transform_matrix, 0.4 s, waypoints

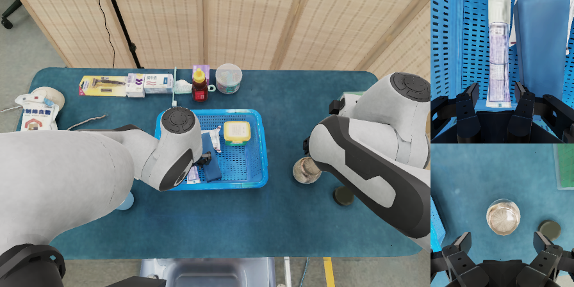R 484 -279 178, 0 0 -100, -9 -100 0, 85. L 450 104 49, 1 0 -100, 25 -97 1, 50. Camera 215 15 826, 39 2 -92, 10 -99 2
right matrix: 0.996 -0.090 0.000 0.484 -0.090 -0.996 0.005 -0.279 -0.001 -0.005 -1.000 0.178; gripper: 0.085
left matrix: 0.967 0.254 0.005 0.450 0.254 -0.967 -0.005 0.104 0.004 0.006 -1.000 0.049; gripper: 0.050

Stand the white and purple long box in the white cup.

right matrix: 0.996 -0.090 0.001 0.480 -0.090 -0.996 -0.004 -0.280 0.002 0.004 -1.000 0.182
left matrix: 0.967 0.256 0.002 0.450 0.256 -0.967 -0.008 0.100 0.000 0.008 -1.000 0.030
